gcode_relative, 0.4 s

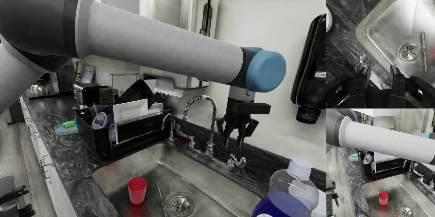R 764 -277 172, 2 1 -100, -73 68 -1, 36. Camera 244 -462 434, 67 69 -29, 72 -69 4

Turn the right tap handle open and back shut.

G91 G1 X15.0 Y-10.6 Z2.5 A-0.1 B0.2 C-0.7 S36.1
